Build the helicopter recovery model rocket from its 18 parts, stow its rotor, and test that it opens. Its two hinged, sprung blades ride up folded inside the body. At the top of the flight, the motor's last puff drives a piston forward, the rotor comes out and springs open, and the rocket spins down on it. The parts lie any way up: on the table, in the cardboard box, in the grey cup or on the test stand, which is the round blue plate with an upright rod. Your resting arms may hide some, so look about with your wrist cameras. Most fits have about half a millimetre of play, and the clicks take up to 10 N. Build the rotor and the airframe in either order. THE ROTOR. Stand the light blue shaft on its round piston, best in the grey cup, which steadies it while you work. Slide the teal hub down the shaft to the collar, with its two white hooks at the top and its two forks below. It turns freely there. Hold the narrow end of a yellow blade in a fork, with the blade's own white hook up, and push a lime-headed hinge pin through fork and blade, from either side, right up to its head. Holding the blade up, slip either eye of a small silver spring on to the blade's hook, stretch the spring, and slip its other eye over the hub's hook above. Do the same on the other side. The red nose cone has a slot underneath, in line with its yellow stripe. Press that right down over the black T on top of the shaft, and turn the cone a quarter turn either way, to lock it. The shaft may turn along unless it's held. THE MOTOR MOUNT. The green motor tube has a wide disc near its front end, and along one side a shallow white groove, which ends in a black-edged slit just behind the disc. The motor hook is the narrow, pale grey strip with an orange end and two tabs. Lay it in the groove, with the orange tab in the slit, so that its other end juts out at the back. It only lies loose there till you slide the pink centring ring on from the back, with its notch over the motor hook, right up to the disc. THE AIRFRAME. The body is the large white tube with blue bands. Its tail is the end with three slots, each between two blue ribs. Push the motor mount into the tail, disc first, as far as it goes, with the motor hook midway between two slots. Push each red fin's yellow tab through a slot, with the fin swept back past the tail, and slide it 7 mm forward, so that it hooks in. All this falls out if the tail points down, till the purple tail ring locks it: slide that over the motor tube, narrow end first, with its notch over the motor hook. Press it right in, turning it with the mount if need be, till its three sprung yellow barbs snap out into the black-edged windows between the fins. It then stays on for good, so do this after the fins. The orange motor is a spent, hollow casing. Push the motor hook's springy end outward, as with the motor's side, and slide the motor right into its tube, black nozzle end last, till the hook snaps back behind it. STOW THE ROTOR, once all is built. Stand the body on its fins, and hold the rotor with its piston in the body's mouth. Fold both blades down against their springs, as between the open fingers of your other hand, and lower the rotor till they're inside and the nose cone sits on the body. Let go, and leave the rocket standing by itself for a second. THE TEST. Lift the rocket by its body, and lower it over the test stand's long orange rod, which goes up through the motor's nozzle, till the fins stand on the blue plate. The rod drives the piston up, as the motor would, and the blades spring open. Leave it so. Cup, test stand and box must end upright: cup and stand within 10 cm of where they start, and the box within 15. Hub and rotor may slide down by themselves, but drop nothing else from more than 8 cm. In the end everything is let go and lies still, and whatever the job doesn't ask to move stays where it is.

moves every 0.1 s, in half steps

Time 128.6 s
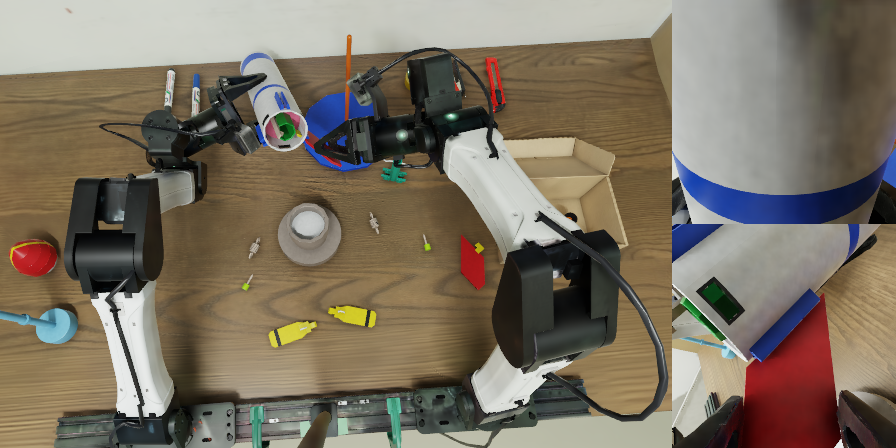C570 R492650341410542512542573555043 L471657369590487541531586460069

R489488523504494502490 L530496471500518504490
R491490526502494502490 L527494473500516504490
R491494528502494504490 L523494475502514504490
R481494513502498502490 L523494473504516504490
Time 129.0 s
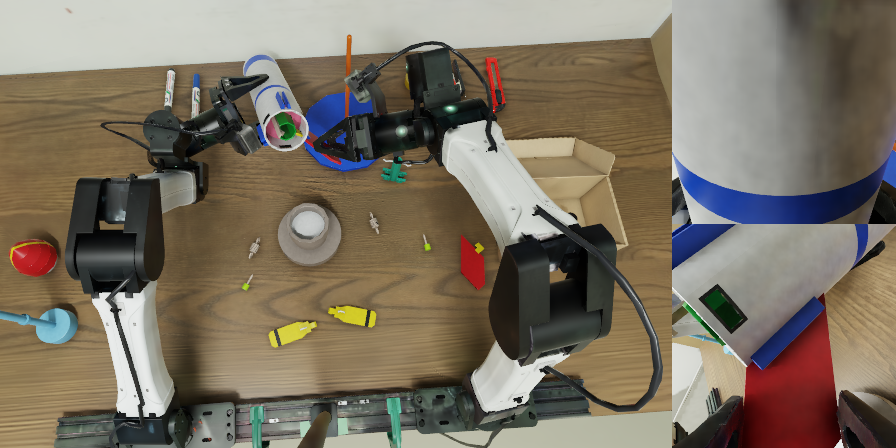C570 R492650342410542510540573556043 L472657369590487541532585458069

R474492501504502498490 L523494473504516504490
R474494499506504498490 L523494473504516504490
R476494499508504498490 L523496473504516506490
R484492509506502500490 L523496473502516506490
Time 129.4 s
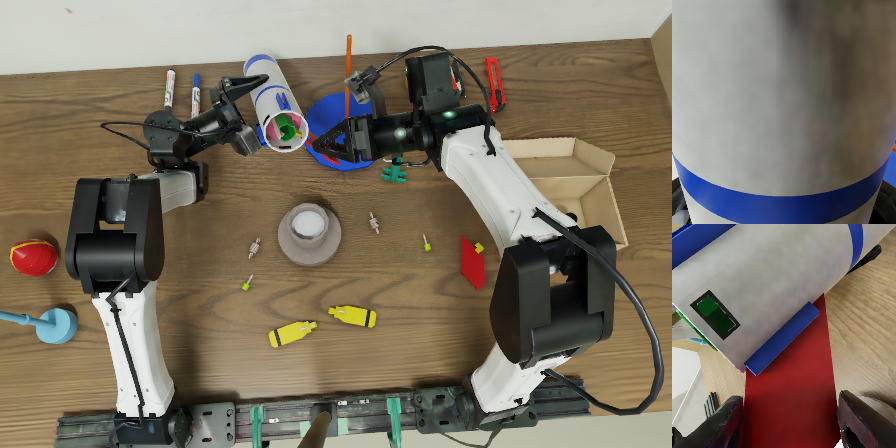C570 R491650342410542512541572556043 L472657369591486540531585458069

R491492524504498502490 L523494475502514504490
R491492524 L523494475502514504490
R491492526502498500490 L521494475502514504490
R491492524 L517494481502512504490
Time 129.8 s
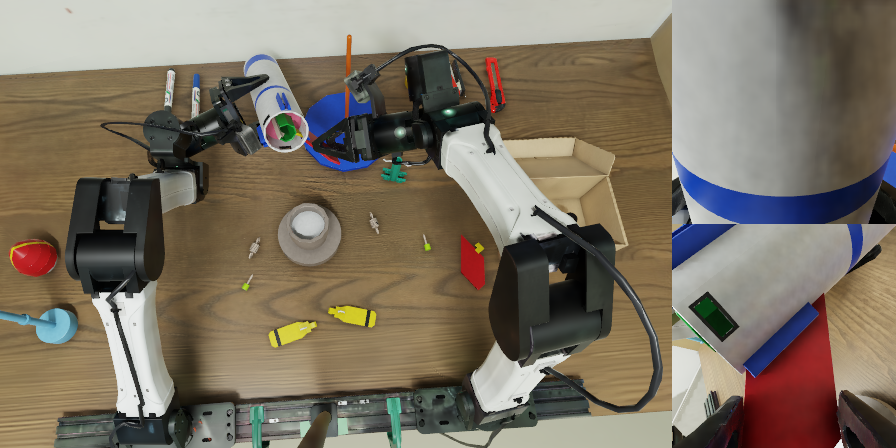C570 R491650342410542511541572556043 L472657369590486540531585458069

R493492524 L511494487502508502490
R493492522 L502494492500504502490
R495492520502500504490 L496494498500500500490
R495492520 L492492502500498500490
R495492518 L488492505500496500490
R497492518 L484492509500494498490
R497490516500500504490 L479492513498492498490
R497490516 L475492517498490498490
R497490516 L473492519498488498490
R497490516 L473492519498488498490
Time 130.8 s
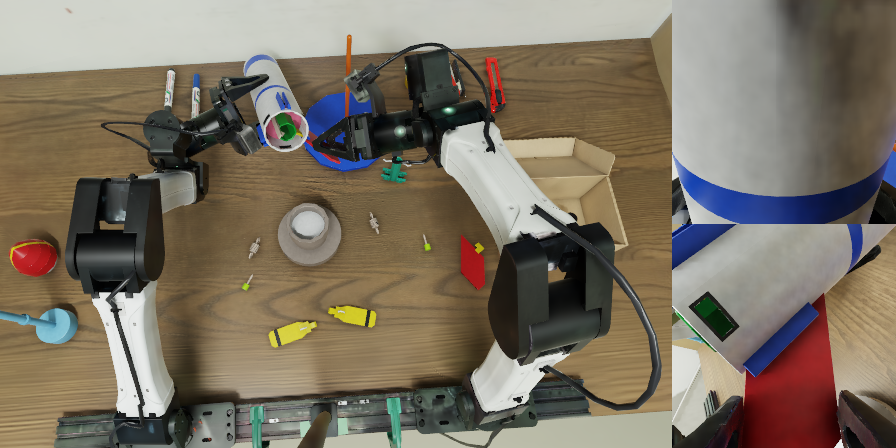C570 R491651343410542511541572556043 L472657369590487541532585458069

R497490516 L473492517498488498490
R497488514 L473490517500490498490
R497490510 L475490513500492498490
R500490506 L477492511500492498490
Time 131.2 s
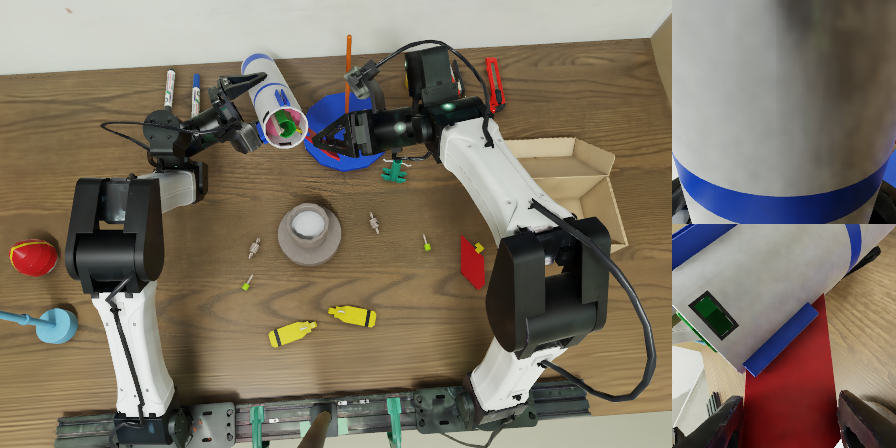C570 R491650344409541510539573555043 L471657370589486543533585458069

R500492504 L477492511500494498490
R500492504 L480492509
R500494502 L482492507
R500494502 L484492507
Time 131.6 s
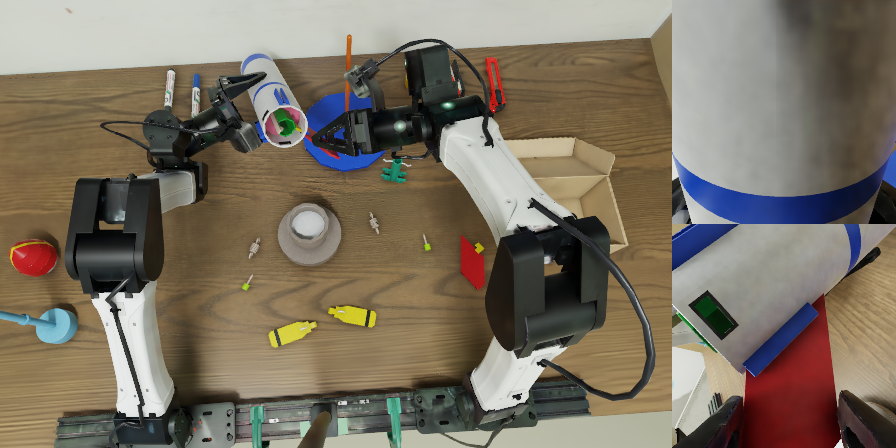C570 R491650345409541510539574555043 L471657370589486544534584458069

R500494502 L488494505
R500494500 L490494505
R502496500 L490494503
R502496500 L490494503
L492494504
L492496504
L492496504
L494496502
L494496502
L494498502
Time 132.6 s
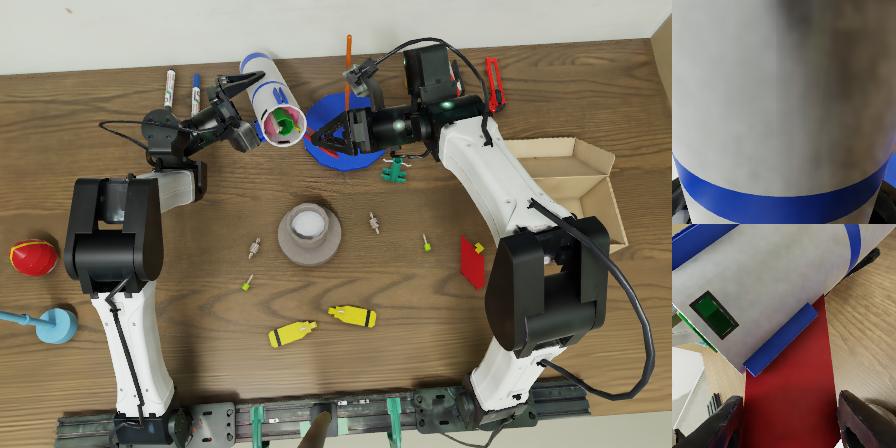C570 R491650345409541510539573556043 L470657370589486543534584458069

L496496502
L496496502
L498498502
L498498502
L498498502
L498498502
R500498498498500502514 L498498502
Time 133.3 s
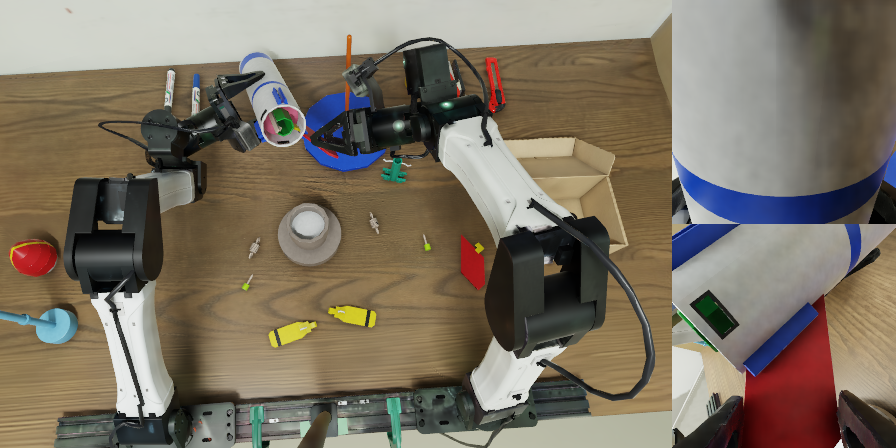C570 R491650345409541510539573556044 L470657370589486543534585459069

R500498498498500502510 L498498502
R500498498498500502508 L498498502
R500500496 L508498498
R500502496 L520498495
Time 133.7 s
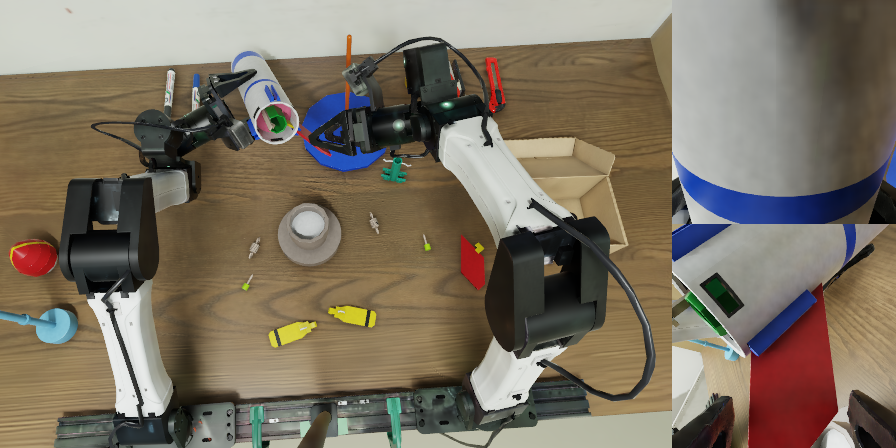C570 R490649345409540510539572557053 L467657371588486546535585459069

R500502496 L518498497
R504500498498500500500 L514498497
R508498498 L512498497
R520494497 L508498498
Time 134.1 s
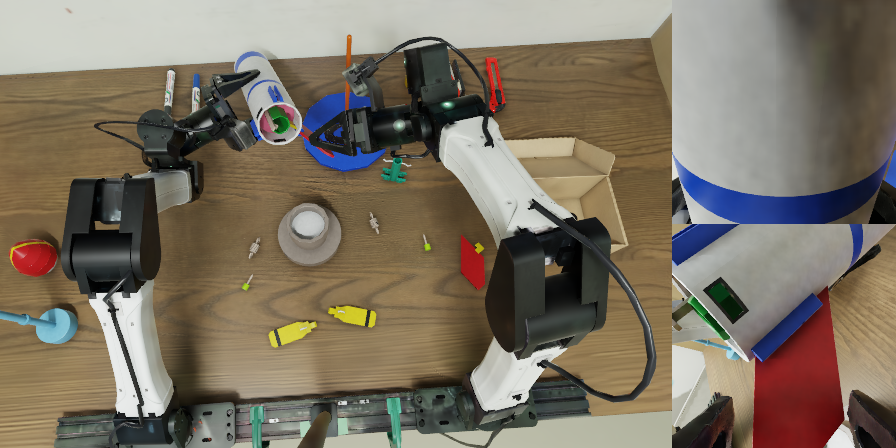C570 R491649344409540510538573556053 L468657371588486545534584459069

R526488499500502498500
R528484501
R522484501
R514488501
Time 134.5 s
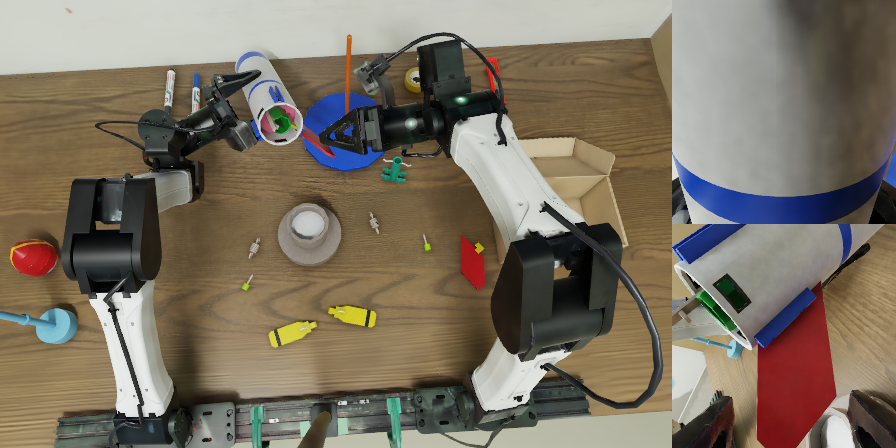C570 R495647344409541511539573556053 L469657371588486545534584459069

R514494501
R516496501
R520498501
R520496503
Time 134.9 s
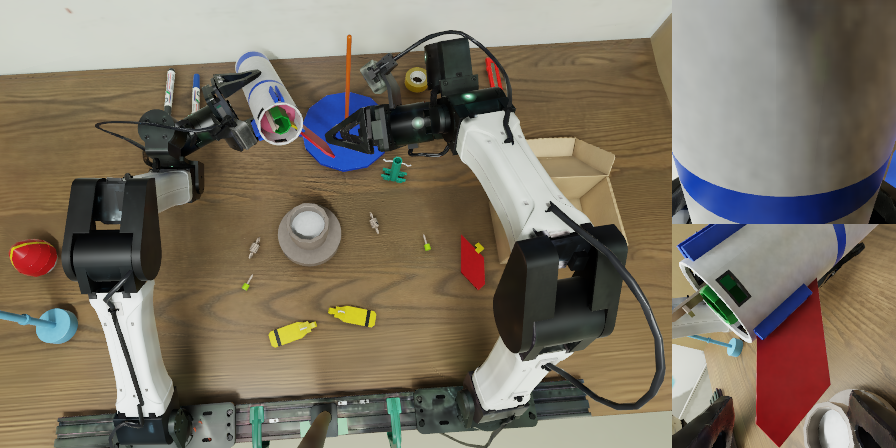C570 R497646344409541511540573555053 L469657371588486545534584459069

R512498501
R506498500
hold
hold
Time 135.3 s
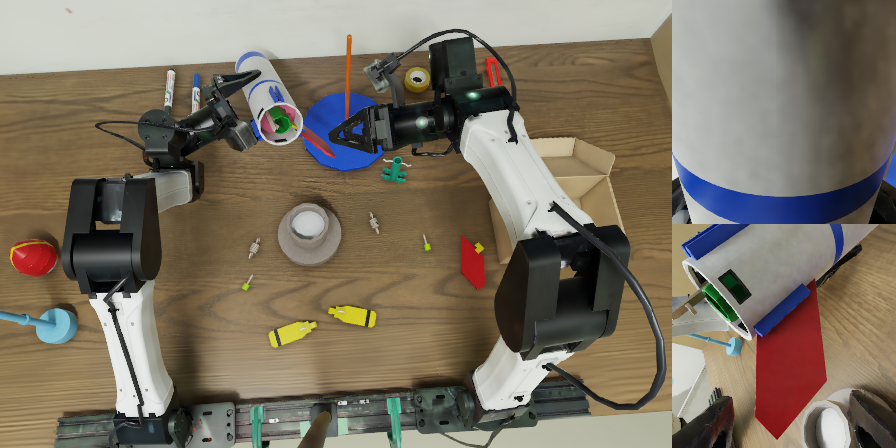C570 R498646344409540511539573557053 L469657371588486545534584459069

hold
R514510493498504492506 L487478511502496502490
R525518487501510484506 L477458523504494504490
R547504478513520477507 L474456529494494508490
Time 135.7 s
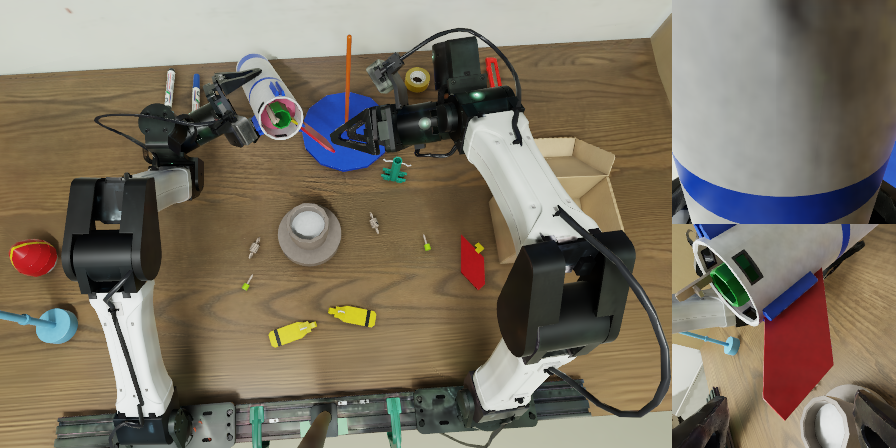C570 R500645342411543513542571557059 L469658373588490546534581453069

R564496469520526469500 L476454529487494509490
R551502481513522475500 L479456517498496508490
R559526483508524470500 L482460509498498508490
R569560478496528466500 L486474505486500507490
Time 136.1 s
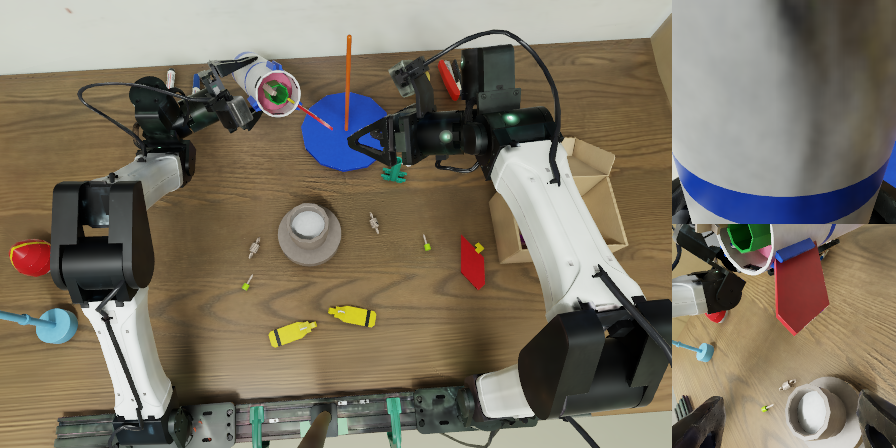C570 R508639338418549528555558559062 L467657377587499549533574442069

R563566483492526468500 L488476501490502507490
R563568481488528469500 L488464497494502508490
R567580479484530469500 L488462493490504507490
R565584479479530471500 L490460491494504506490
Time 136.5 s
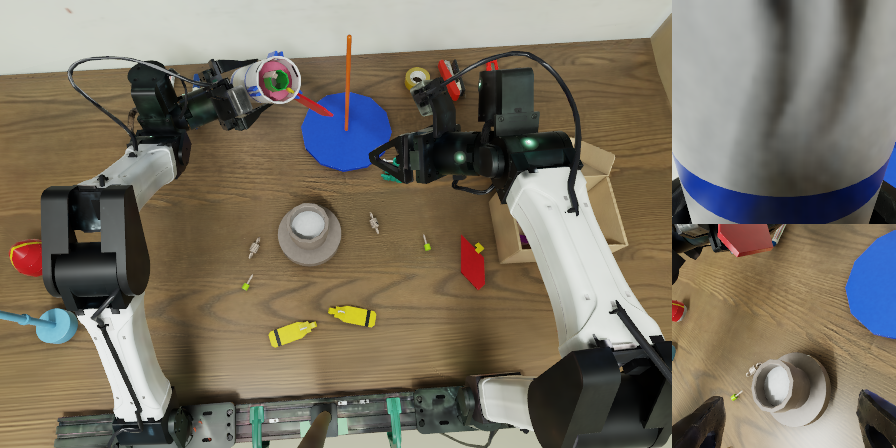C570 R517645335429560537570551551062 L466659378586511550532564430069

R567586475477530471500 L491456487496506506490
R570588470477530471500 L491460482492506506490
R570588468477530471500 L491460480492508506490
R572588464476530469500 L491454476494510504490
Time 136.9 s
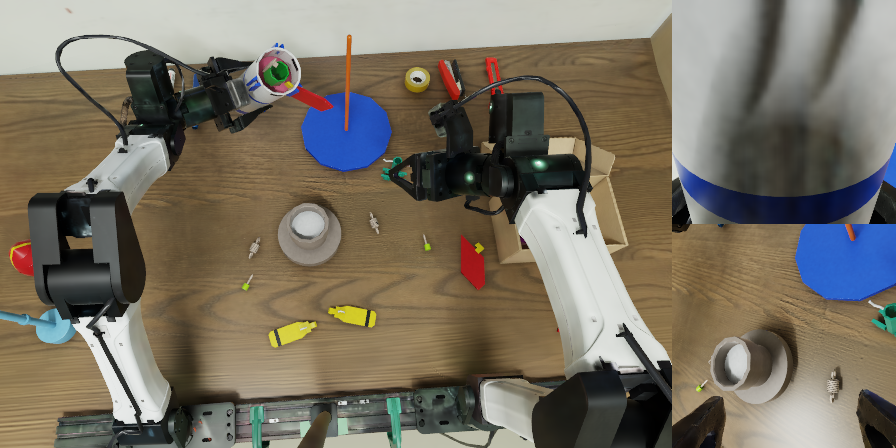C570 R526653331442570541581544539062 L465659376586521547531552421069

R574588458476530469500 L493450472494510502490
R574588456476530469500 L496450468494510502490
R575586452476530469500 L498448462492512502490
R575584448474530469500 L500448458492514500490
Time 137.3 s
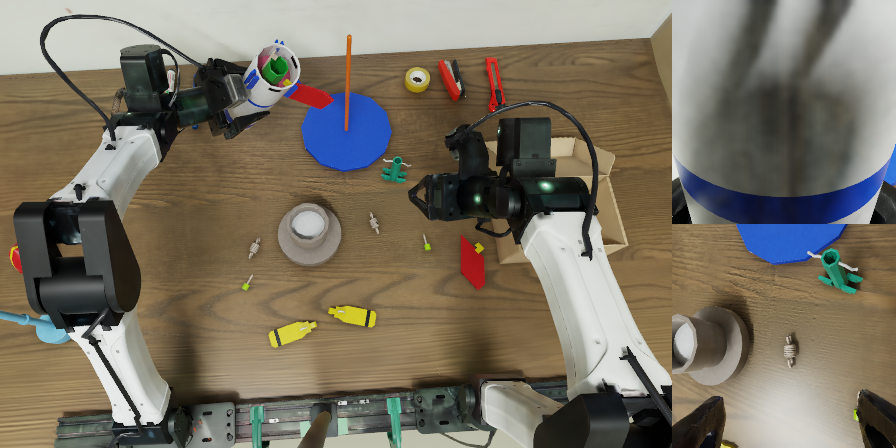C570 R536662325457580542590535526062 L465659371585530543530539413069

R577584444474530469500 L500446456492514498490
R577582440474530467500 L500442452492514498490
R576580434474528467500 L503442448492514496490
R576578432474528467500 L503438448494514496490
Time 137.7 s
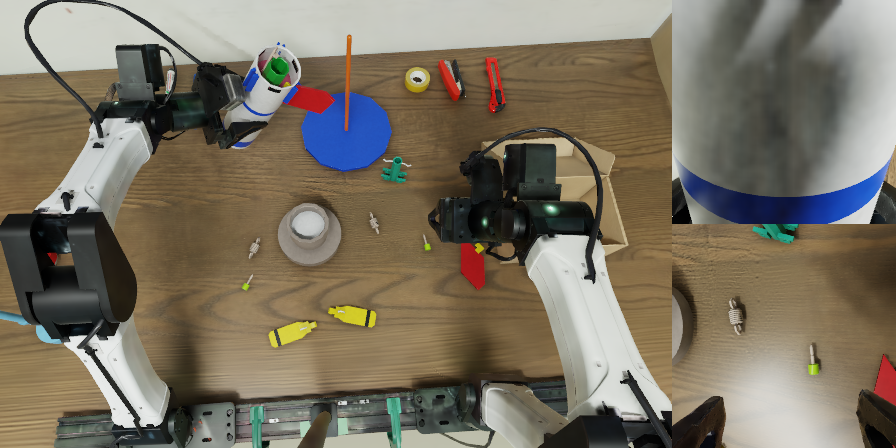C570 R546670317473588539596524513062 L465657364585539536528524407069

R559562449479522475500 L502442464502514492490
R557562447479520475500 L504442462502514492490
R559564437477522473500 L505444450495514490490
R566570425474524469500 L505442438489516489490
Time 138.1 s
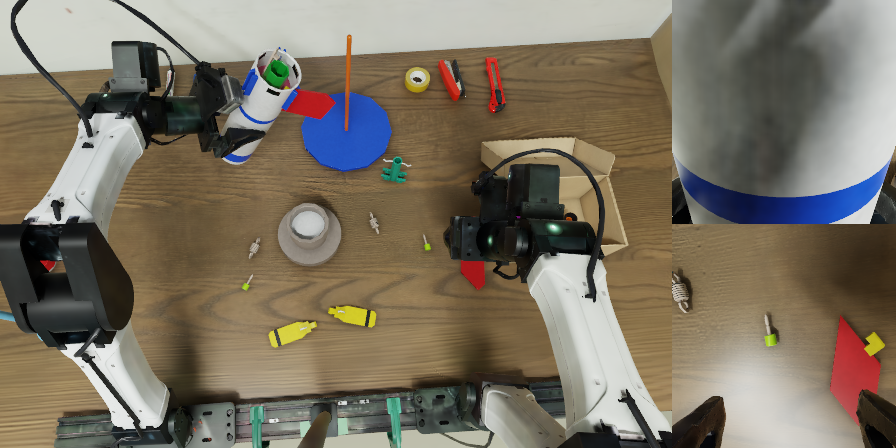C570 R553676310486593535599513504062 L465655357585545529526513404069

R553558441477518475500 L506438460501514488490
R553558439477518475500 L506430454501514488490
R554564429475520475500 L507430436491514486490
R550562428475518475500 L509432436491514486490
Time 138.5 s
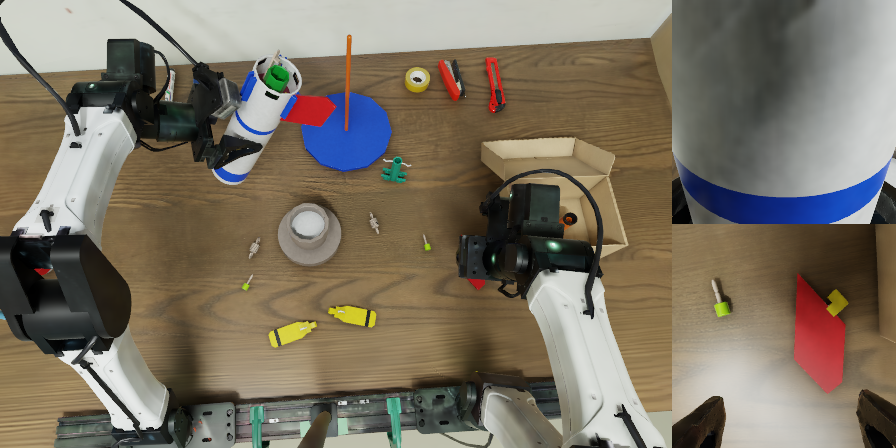C570 R559681303497595530600504497062 L465651348585549520524499403069

R538554456483514481500 L509426438495514484490
R529546483491510486500 L510424430489512481490
R522540497495510490500 L509428434491512482490
R517538489490508493500 L509456446485510479490
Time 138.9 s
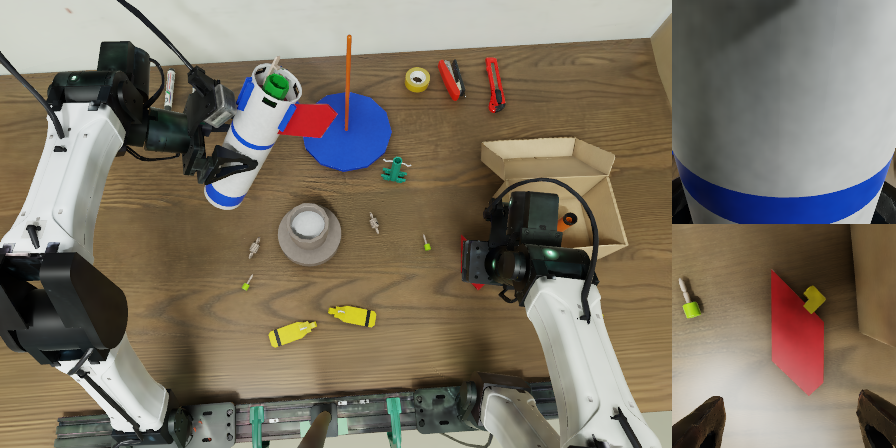C570 R562684303503595532600499494062 L465645337585552510521484403069

R513538479486508495500 L510488456477508479490
R511538477484508495500 L510524468471504478490
R511538477484506495500 L509552482471502476490
R511536477486506495500 L509572486465502476490
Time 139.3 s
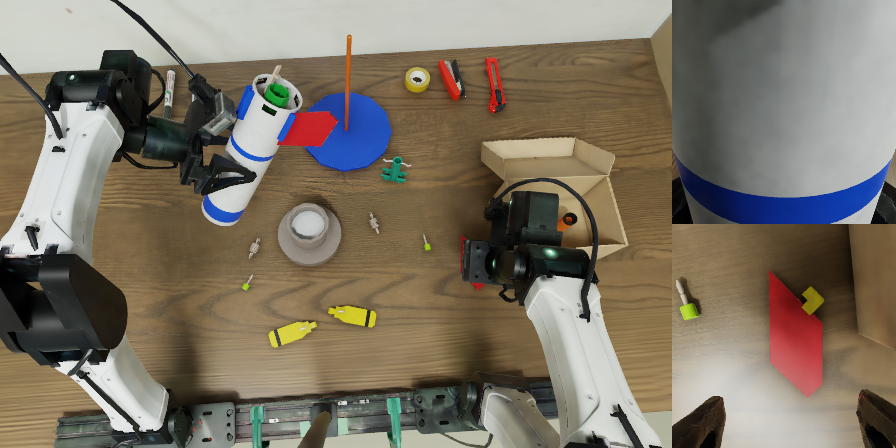C570 R562684303503595531600499494062 L465647332585552503520474405069

R511536479486506495500 L509586486461500476490
R509528482488506495500 L509578488467500476490
R507516490494506496500 L511560491473498477490
R504506494 L510546493479498477490
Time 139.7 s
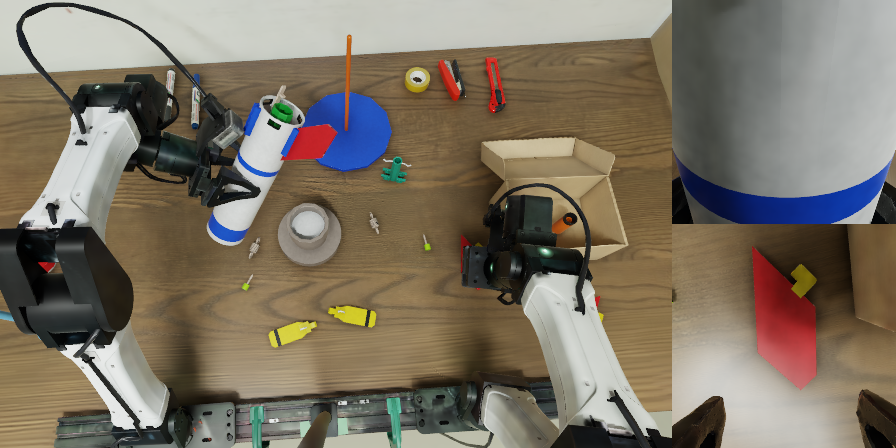C570 R564688300506596526600496491062 L465658330585552495519460410069

L510540495481498477490
L510538495481498477490
L510536495483496477490
L510534495485496477490
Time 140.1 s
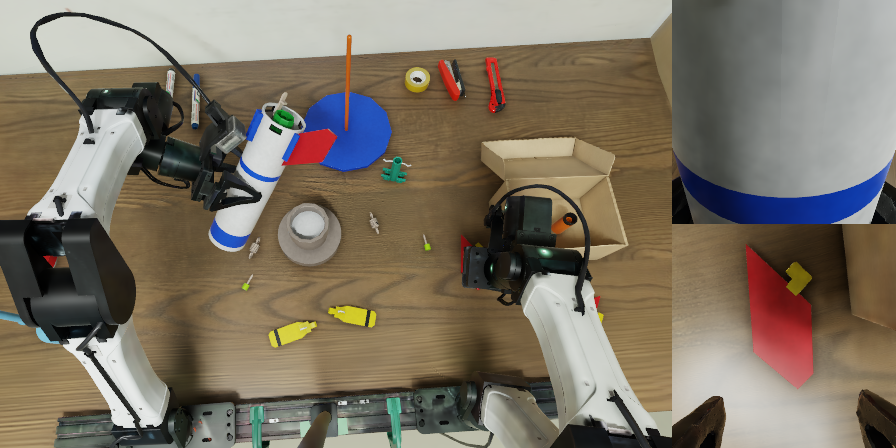C570 R564689300507596525599496490062 L465662329586551493519456412069

L510532495483496477490
R498496504 L512526495485496477490
R498492506502498502500 L514524493485496477490
R500492506 L514518493487496477490
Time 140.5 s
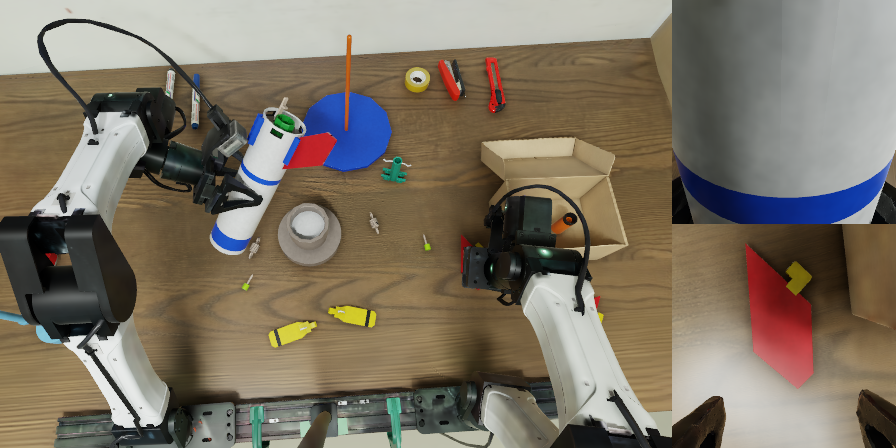C570 R564689300507597525599496490062 L465664329586551492519454413069

R498492506 L512514495487496477490
R498492506 L514512497489496477490
R498492506 L514512497489496477490
R498492506 L514512497489496477490
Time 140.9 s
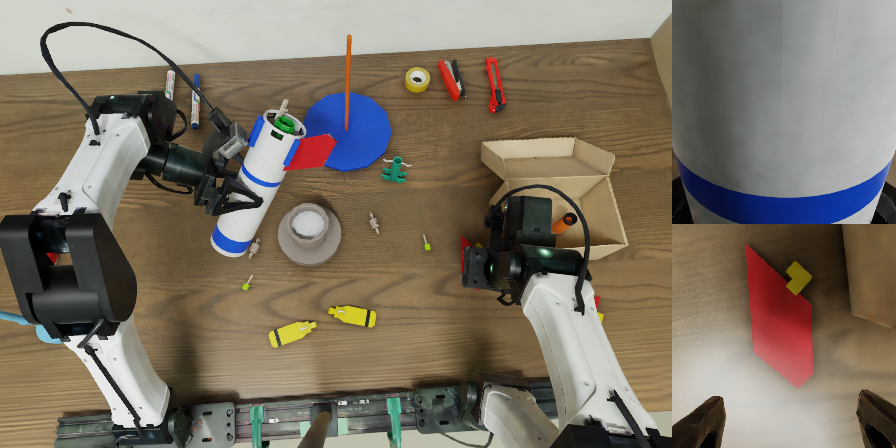C570 R564689300507597525599496490062 L465666328586550491519452414069

R498492506 L512506499491496478490
R498492506 L510496503495498482490
R498492506 L508486504501498484490
R498492506 L506484506503498488490
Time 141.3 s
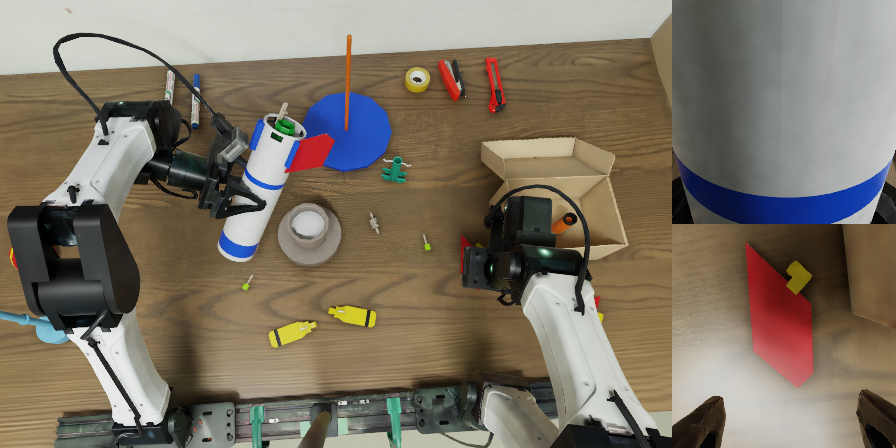C570 R564689300507597525599496490062 L467668328589545490516449416069

R498492508 L504486504502498492490
R498492508 L502490502
R498494506 L500494500
hold
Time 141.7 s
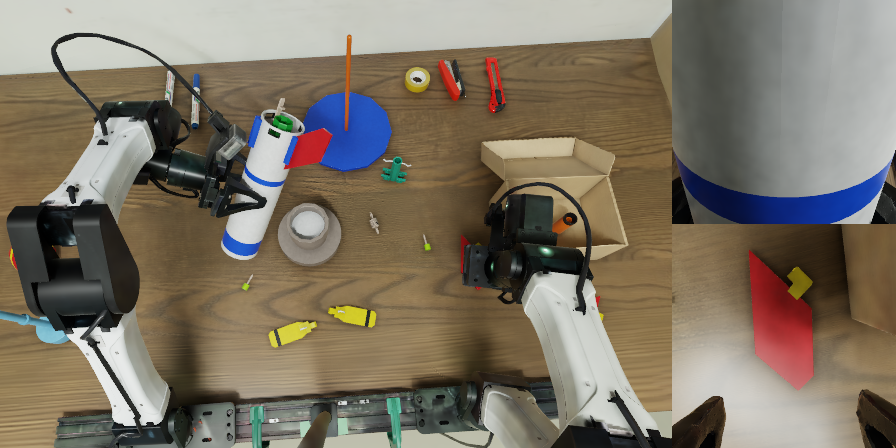C570 R564688301506596526599496491062 L467666328590542491515449415069

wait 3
R496508504500498500500
R492514506500496500500
R495538512
R495558514
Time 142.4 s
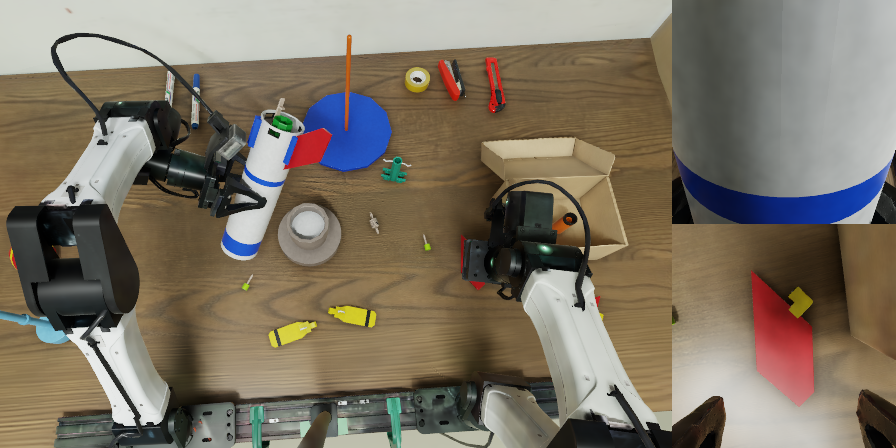C570 R564688305507595530599496491062 L467666328590542491515449416069

R494562498494498502500
R491566480490498501500
R491560482492498502500
R493560482490498501500
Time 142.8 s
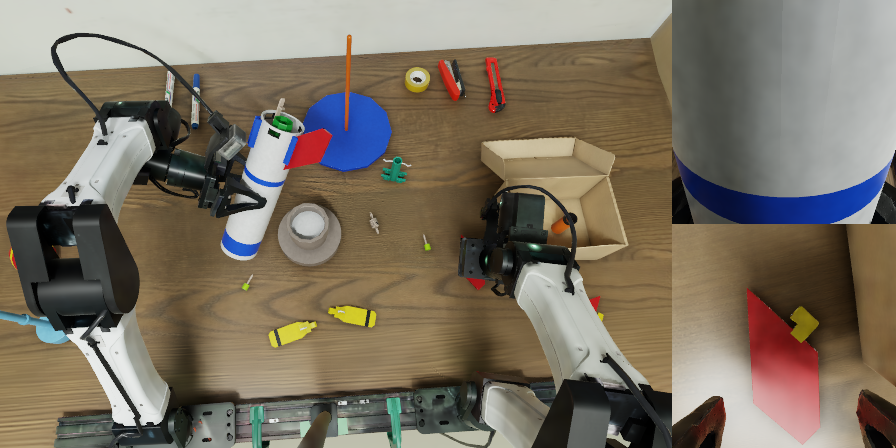C570 R564695307506595531600496491062 L467667328590542491515449416069

R491554480490498501500
R491548480490498501500
R493544480490498499500
R493544478490498499500
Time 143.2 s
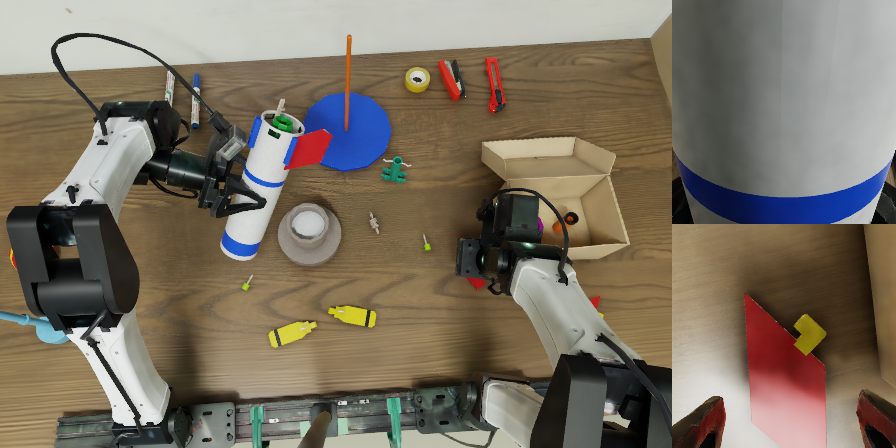C570 R564698308506595531600497491062 L467667328590542491515449416069

R493546476490498499500
R493540474490498499500
R495536474490500499500
R497532476492500500500
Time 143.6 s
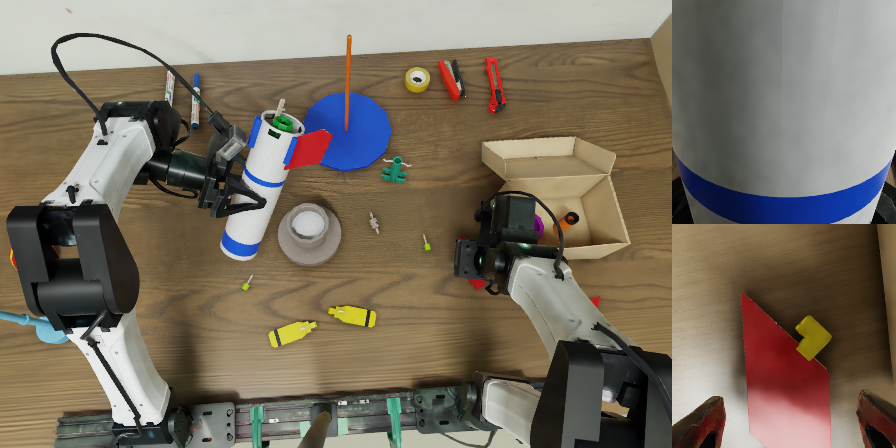C570 R564701308506595531600497491062 L467667328590542491515449416069

R497530476492500500500
R497530474490500499500
R497526474492500500500
R497526476492500500500
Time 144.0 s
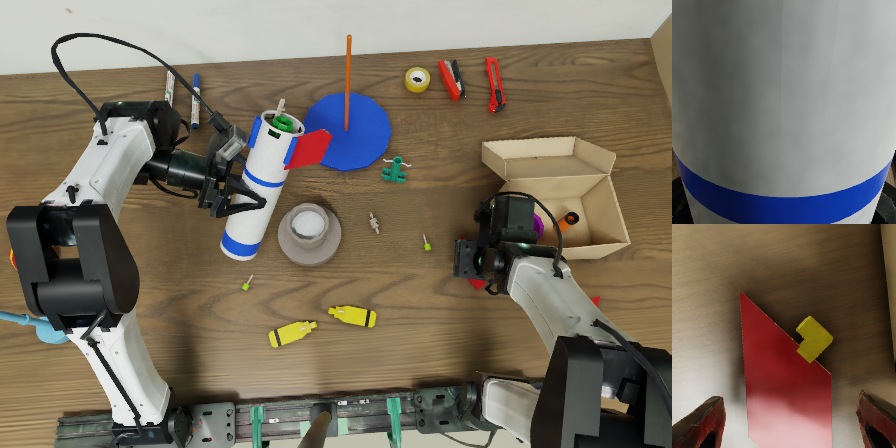C570 R564701308506595530600497491062 L467667328590542491515449416069

R497524476492500500500
R497524476492500500500
R497520478494500500500
R499512488
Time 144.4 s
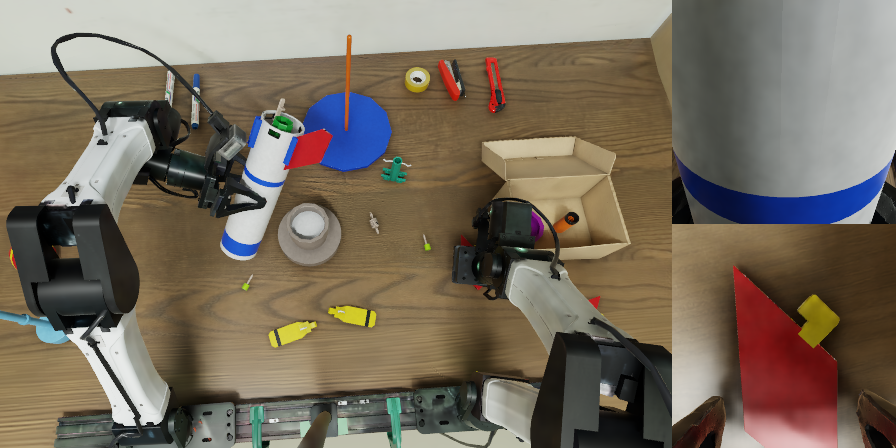C570 R564704305505596528600497491062 L467667328590542491515449416069

R498504496
hold
hold
R500502500500500500460
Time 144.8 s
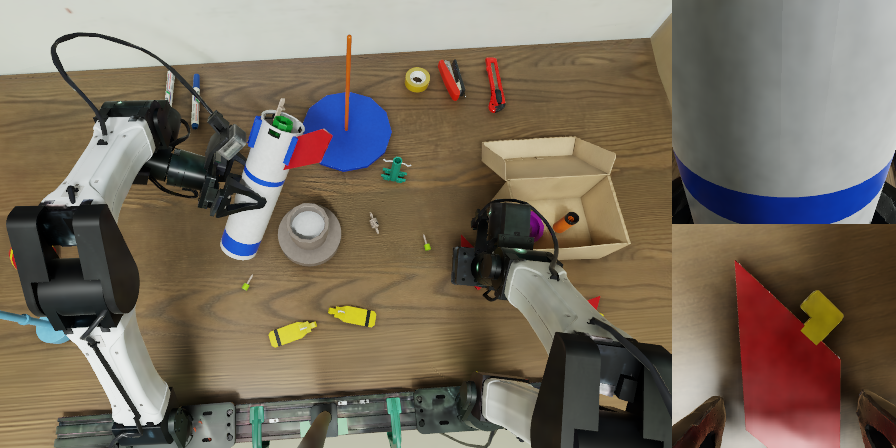C570 R564704305506596528600496492053 L467667328590542491515449415069

R500502500500500500460
R500502498498500500460
R500502498498500500460
R498502498498500500460
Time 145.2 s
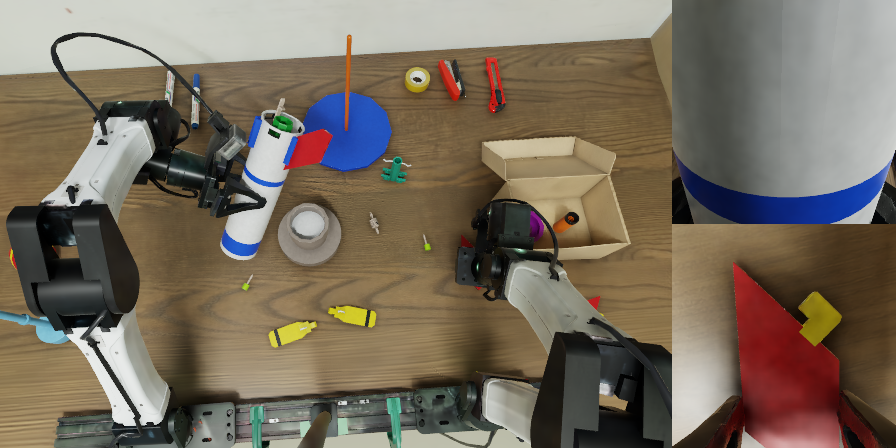C570 R564704305506596528600496492044 L467667328590542491515449415069

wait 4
R503472512504500498490
R507444526510500497490
R491428550522486501490
R474420577538474506490
R461422588544464508490
